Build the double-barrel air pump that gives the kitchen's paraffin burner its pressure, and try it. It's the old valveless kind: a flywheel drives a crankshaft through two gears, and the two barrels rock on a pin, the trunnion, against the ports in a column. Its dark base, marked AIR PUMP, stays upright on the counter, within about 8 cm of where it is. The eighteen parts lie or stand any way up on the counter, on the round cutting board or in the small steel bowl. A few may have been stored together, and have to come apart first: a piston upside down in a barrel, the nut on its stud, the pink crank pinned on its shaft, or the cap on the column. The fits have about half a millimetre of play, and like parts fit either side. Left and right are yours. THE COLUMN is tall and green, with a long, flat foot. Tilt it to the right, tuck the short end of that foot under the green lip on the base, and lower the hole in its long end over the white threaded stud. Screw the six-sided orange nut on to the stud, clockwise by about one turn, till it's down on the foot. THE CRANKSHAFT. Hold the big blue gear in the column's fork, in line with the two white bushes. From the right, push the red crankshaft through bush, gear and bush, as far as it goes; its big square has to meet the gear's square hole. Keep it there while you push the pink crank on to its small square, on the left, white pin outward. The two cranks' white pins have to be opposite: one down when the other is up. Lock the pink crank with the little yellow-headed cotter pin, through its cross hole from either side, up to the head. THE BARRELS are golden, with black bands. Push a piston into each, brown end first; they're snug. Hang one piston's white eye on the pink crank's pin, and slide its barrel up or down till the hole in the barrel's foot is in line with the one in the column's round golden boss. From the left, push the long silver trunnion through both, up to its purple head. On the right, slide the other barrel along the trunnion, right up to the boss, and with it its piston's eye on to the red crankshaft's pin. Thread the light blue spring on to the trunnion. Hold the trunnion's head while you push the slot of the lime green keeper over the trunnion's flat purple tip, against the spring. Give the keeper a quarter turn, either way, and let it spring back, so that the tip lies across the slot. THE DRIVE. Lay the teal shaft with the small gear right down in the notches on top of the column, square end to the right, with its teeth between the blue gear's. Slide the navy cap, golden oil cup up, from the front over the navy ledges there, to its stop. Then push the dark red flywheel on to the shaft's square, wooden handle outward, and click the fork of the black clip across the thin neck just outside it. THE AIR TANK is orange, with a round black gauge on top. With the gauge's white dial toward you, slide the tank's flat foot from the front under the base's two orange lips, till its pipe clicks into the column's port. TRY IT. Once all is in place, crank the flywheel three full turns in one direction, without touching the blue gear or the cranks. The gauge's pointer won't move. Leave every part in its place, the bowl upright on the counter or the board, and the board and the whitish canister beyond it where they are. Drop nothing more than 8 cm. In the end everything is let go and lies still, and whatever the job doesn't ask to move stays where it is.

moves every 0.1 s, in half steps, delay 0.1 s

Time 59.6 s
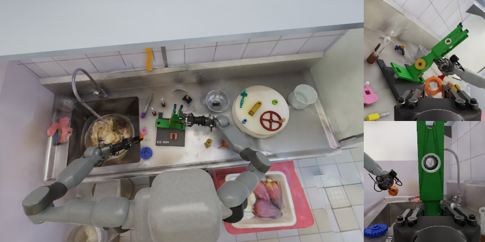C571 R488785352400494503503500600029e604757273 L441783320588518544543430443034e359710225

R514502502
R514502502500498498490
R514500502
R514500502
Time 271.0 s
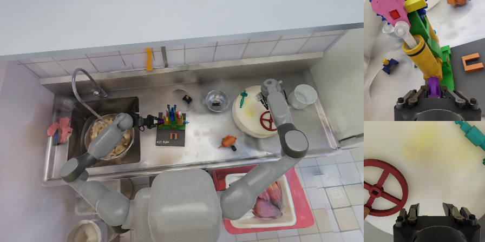C571 R650794387537591516460500592051e621697286 L470803354571566526498539408022e375734259

R571496516504504482500
R547496508503504488500
R520498504
R506502501
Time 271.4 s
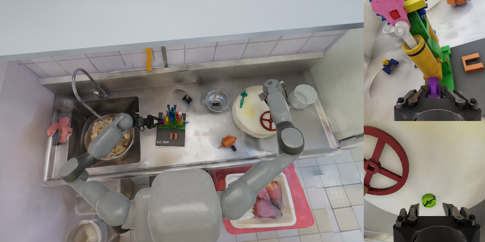C571 R660793389546587518462501592051e619698288 L470803354571566526498539408022e375734259

hold
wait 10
R504508500
R508518501
R516532502500502502500
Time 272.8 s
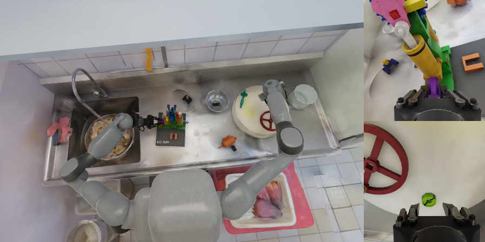C571 R662795390546587518462501593051e618699289 L470803354571566526498539408022e375734260

R518540502
R518534502
R510528503
R504514502498500500460
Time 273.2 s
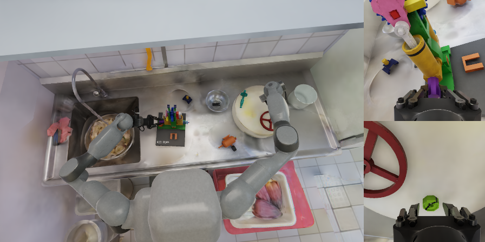C571 R665801390546587518463501593051e616702291 L470803354571566526498539408022e375734260

R500506500498500500460
R498500500500500500460
R498502498500500502467
R498502498500500502467
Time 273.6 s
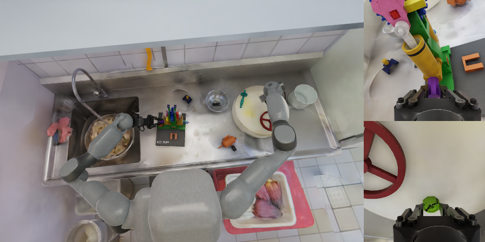C571 R665802391546587517463501593034e615702293 L470803354571566526498539408022e375734260

R498500500500500502467
R498490500
R498478500
R500458502
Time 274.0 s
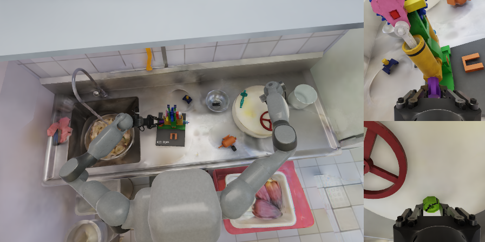C571 R665801390546587517463501593034e616702292 L470803354571566526498539408022e375734260

R500444502
R502448504
R502460504
R500480502
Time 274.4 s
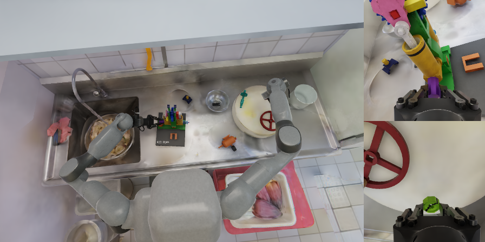C571 R665792390545588517463501593034e617698290 L470803354571566526498539408022e375734260

R500492502
hold
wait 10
R486502496500502504490
R475504493497504508490
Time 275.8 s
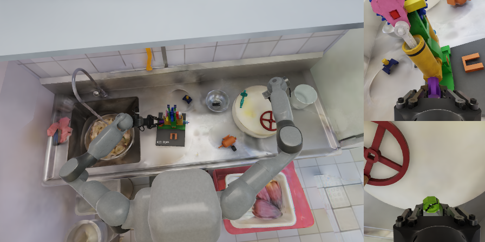C571 R664791390545588517463501593034e618698290 L470803354571566526498539408022e375734260

R441508487496508518490
R414510482493510525490
R390510479492510533490
R380508474491512539490
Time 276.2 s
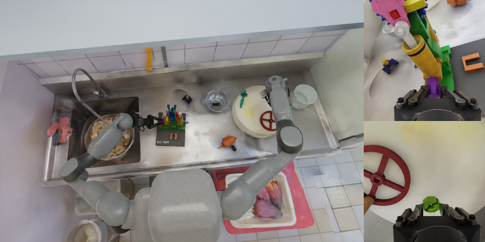C571 R649794385531595509470501595034e618697290 L470803354571566526498539408022e375734260

R376502473493512541490
R381498470493512541490
R381496468491512541490
R383494470491510543490
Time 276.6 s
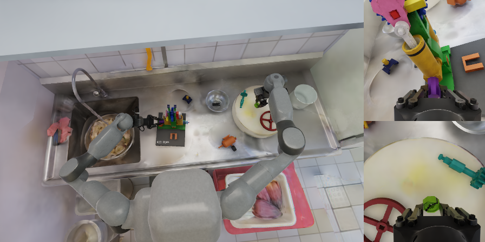C571 R624794378502600501478499598034e619697289 L470803354571566526498539408022e375734260

R381494470491508543490
R383492466489508541490e505494495
R383492466489508541490e502494496
R387490466487508539490
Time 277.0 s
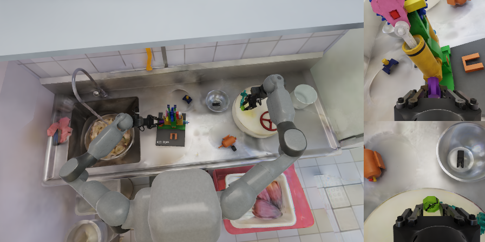C571 R601792373474597495483500599034e620698287 L470803354571566526498539408022e375734260

R385492466487508541490
R381496466487508541490
R381500464483508538490
R380502462481508538490e495516507
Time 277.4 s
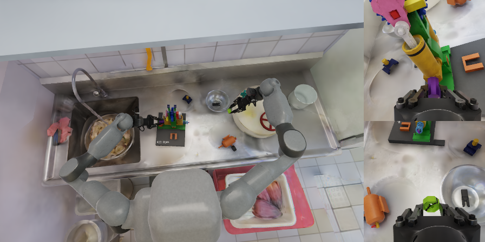C571 R574790366444582489489506599034e620701287 L470803354571566526498539408022e375734260

R380508462480508536490e491516511
R382516460478510534490
R380526460476512531490
R378532459474512529490
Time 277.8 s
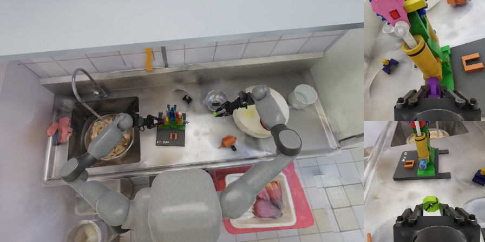C571 R553790360427566484493516598034e619705288 L470803354571566526498539408022e375734260

R378542459473512525490
R378550459471514521490
R391548465476512515490
R405540471483510510490
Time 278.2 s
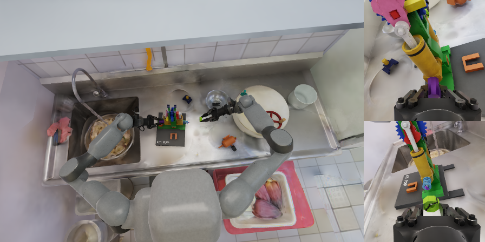C571 R527799353414549482500534594034e615713291 L470803354571566526498539408022e375734260

R431520486491504505490
R451506490
R474498501
R488498501
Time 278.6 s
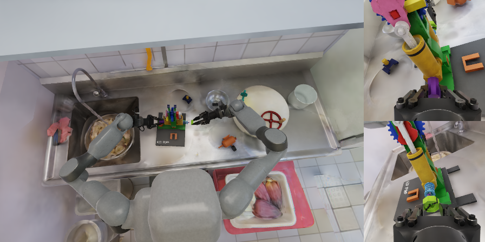C571 R517802351413546482501538593034e613716293 L470803354571566526498539408022e375734260

R498498502
R498498502
hold
hold
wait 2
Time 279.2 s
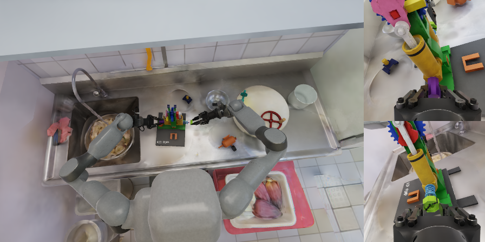C571 R517802351413546482501538593034e612716294 L470803354571566526498539408022e375734260

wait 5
R498502500
R496502500498500500490
R492502499
R488502501
R488502501
R490500501
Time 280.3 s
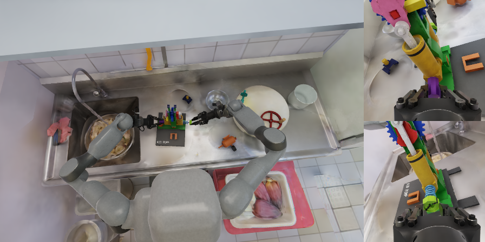C571 R515802351413546482501539592034e612716294 L470803354571566526498539408022e375734260

R488498499
R486500500
R490498501
R494498499
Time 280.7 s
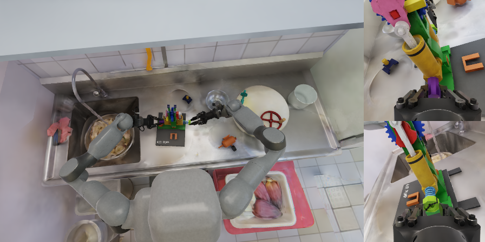C571 R513802351413546482501539592034e611716294 L470803354571566526498539408022e375734260

hold
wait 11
R496500502
R492500501
R488500501
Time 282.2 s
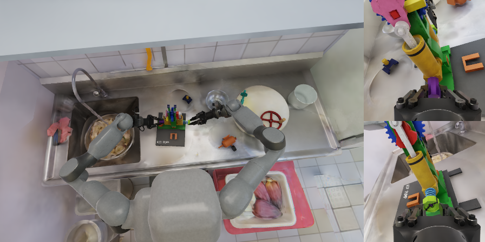C571 R513802351413546482501539592034e611716295 L470803354571566526498539408022e375734260

R486498500
R486496500
R484496500
R484496500500500504490
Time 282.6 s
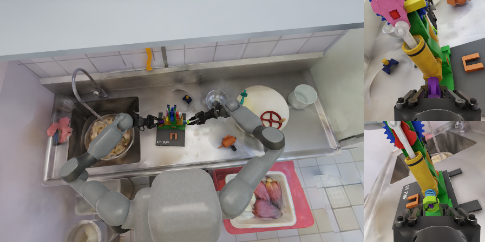C571 R511802351413547482501539592034e611716295 L470803354571566526498539408022e375734260

R488496499
R492498499
R494496499
R494496499
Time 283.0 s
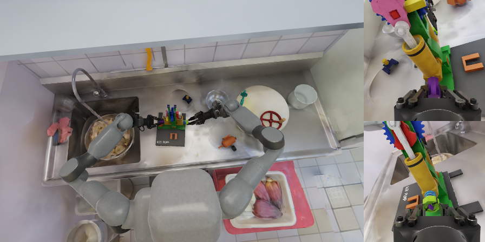C571 R510802351413545482501539592034e610717295 L470803354571566526498539408022e375734260

R494496499
R494496499
R494496499
R496498500
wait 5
R500498500508500499490
R500500500516500500490
R500498500530500500490
R500498500538500499490
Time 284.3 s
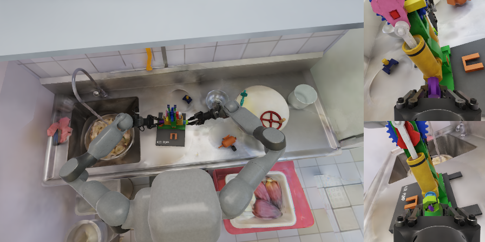C571 R510802351413547487501528596034e613716293 L470803354571566526498539408022e375734260

R500498498540500499490
R500498498540500499490
R500498498540500499490
R500498498540500499490
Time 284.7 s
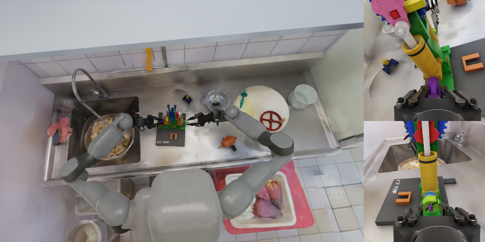C571 R510802351413550499500502600034e618714287 L470803354571566526498539408022e375734260

R500498498540500501490
R500500498540502501490
R500500496540502499490
R500500496540502499490
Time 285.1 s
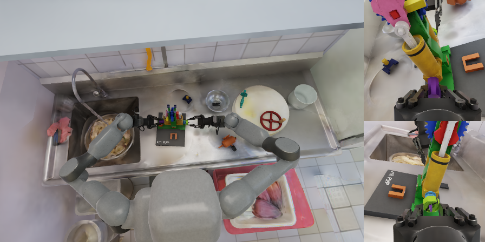C571 R510802352414548514500472596034e623713282 L470803354571566526498539408022e375734260

R500500496540500501490
R500502496538500501490
R500502496538500499490
R500502496540500499490
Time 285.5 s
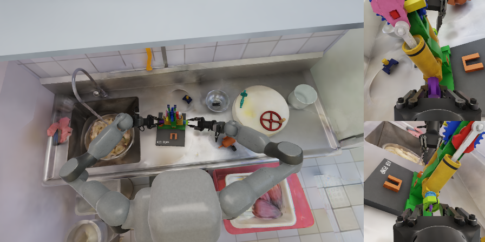C571 R510802352414543527500446584034e626714277 L470803354571566526498539408022e375734260

R500502496540500501490
R500502496540502501490
R500504496538502499490
R500504496536500498490
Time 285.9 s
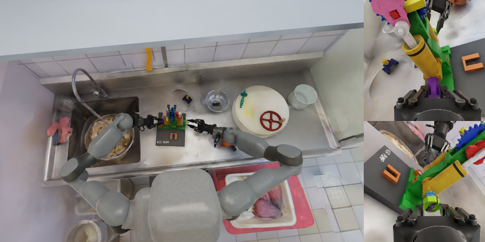C571 R510802352414532540500421561034e626717275 L470803354571566526498539408022e375734260

R500504498532500500490
R500504498530500500490
R500504498524500499490
R500504498520498498490
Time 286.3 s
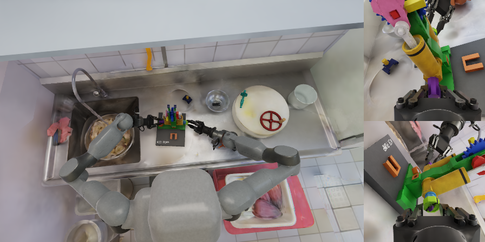C571 R510801352414523546500411545034e626720275 L470803354571566526498539408022e375734260

R500504498512498499490
R500504498
R500504498
R500504498
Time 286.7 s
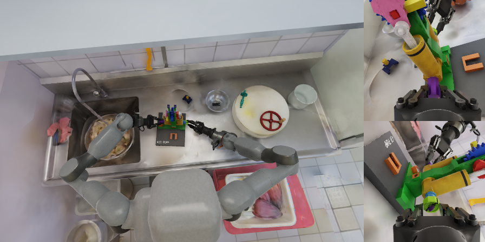C571 R510801352414520547500408539034e625721276 L470803354571566526498539408022e375734259

R500504498
R500504498
R500504498
R500504498
R500504498
R500504498
R500504498
R500504498
R500504498
R502504498 L502500498502500498515
R506502499502502498490 L502500498502500498515
R508502499 L502500498500500500513
R510500497 L492502503500498502505
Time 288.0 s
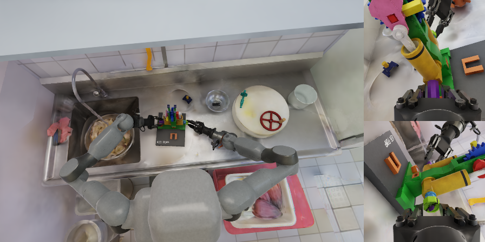C571 R510801352414520548500408539034e625721275 L471803353572565525497539408035e375734259

R508500497502500498515 L494502503
R506500497502500498515 L494502501
R502500496502500498514 L496502500
R508504501502500498505
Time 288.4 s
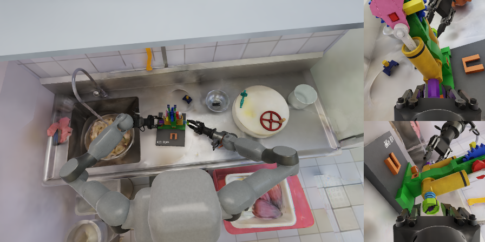C571 R510801352414520548500408538047e625721275 L471803354571565526498539408036e374734259

R508506501
R510508501
R508506501
R506506499
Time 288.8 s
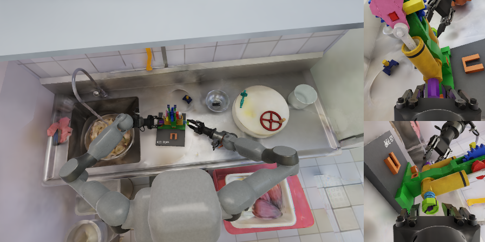C571 R510801352414519548500407538048e625721275 L471803354571565526498539408036e374734259

R504504500
hold
hold
L492492497
L483486494
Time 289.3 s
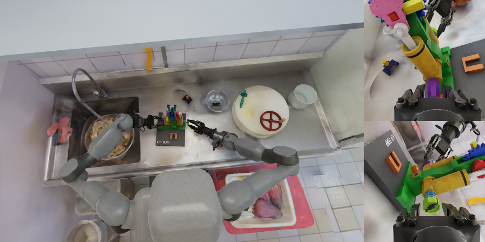C571 R511801352414520548500407538048e625721275 L470803353571565526498540408036e374733258

L471474491
L465464488
R513498493 L471466491
R526494485 L479474493
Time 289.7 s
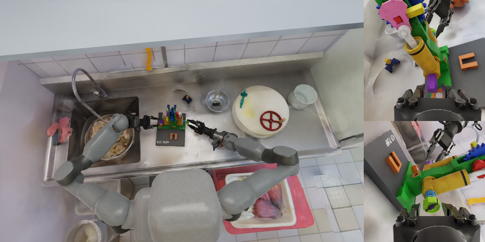C571 R511801352414520548500407537048e626720274 L463797351571565527498539408036e371731255

R541484479498502502500 L493486495
R547476477 L498494500
R530446504494508515489 L504498498
R510420533491512527489
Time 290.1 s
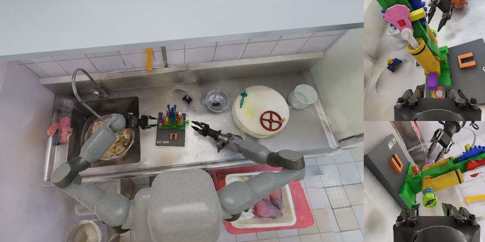C571 R518798349415519549502408539047e629717270 L462796351571565526498540408036e370729254

R493412562482516532491
R492416582474520531500
R487456591463518520500
R481492594454516511500
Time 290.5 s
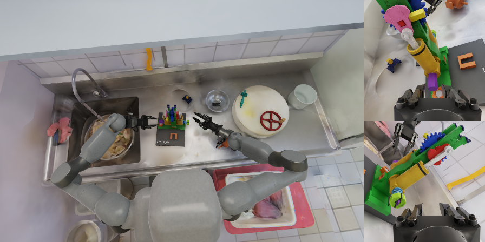C571 R520786362419512558525419553037e629715270 L462796351571565526498540408036e370730254

R483522593451514506500
R483534589451512504500
R486546585447514506500
R482542582446516510500
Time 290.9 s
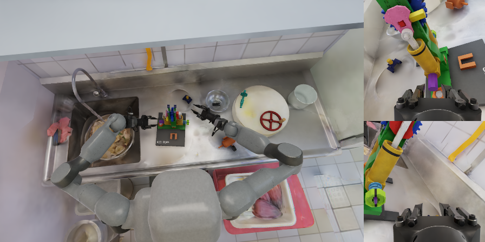C571 R519795381426535558537450578037e624716279 L462796351571565526498540408036e370730254

R481542578448518516500
R479542578450522518500
R482542570456524517500
R483538560464524518500
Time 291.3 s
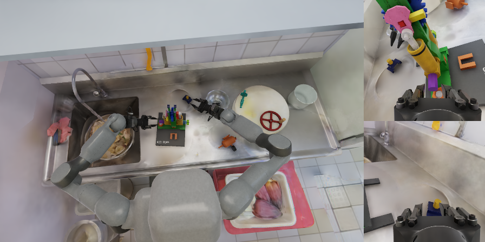C571 R517805396431548554554486583037e616719289 L463796351571565526498540408036e370730254

R487530541476518513500
R491522525485512508500
R491508511493506505500
R494500503
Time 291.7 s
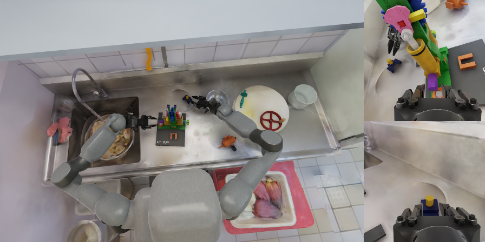C571 R516810402433550555563500578037e610723293 L463796351571565526498540408036e370730254

R494498499
R496496500
R496496502
R494496501
R496496500
hold
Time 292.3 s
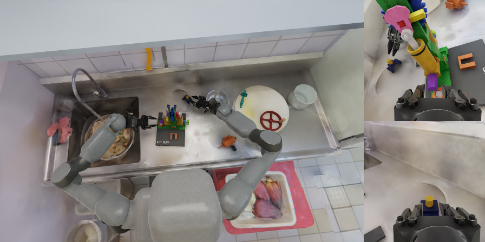C571 R516810402433550555563500578037e610723294 L463796351571565526498540408036e370730254

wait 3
R494506503
R487512509
R476522515
R469524523
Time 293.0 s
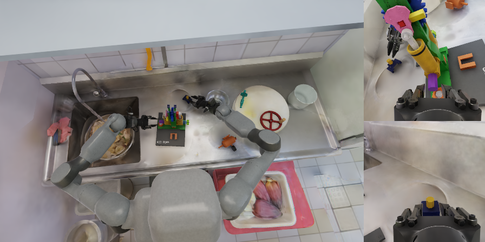C571 R514811403433550555563500578037e608724295 L463796351571565526498540408036e370730254

R472522519
R478516516
R489510509500498498463
R496504504500498498463
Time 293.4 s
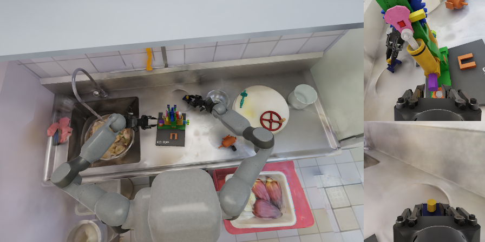C571 R509814406432550554563500578027e603727298 L463796351571565526498540408036e370730254

R502502502500500500474
R502502502500500500483
R502502502500500500483
R502502502500500498483
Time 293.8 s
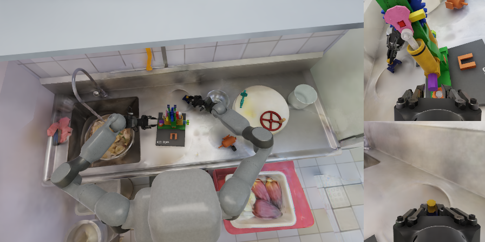C571 R509814406432549554562500578018e603727298 L463796351571565526498540408036e370730254

R502490500
R502478500
R500458500
R500444502
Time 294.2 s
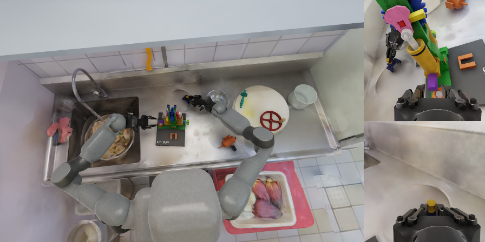C571 R509812406433551554562500578018e604725298 L463796351571565526498540408036e370730254

R500446504
R500454504
R502476502
R500486502
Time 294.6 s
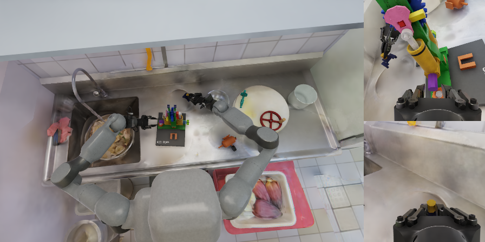C571 R509804406433550554562499578018e606722297 L463796351571565526498540408036e370730254

R500494502
R498496500
R498496500
R498496502
R500496502
R500496502
hold
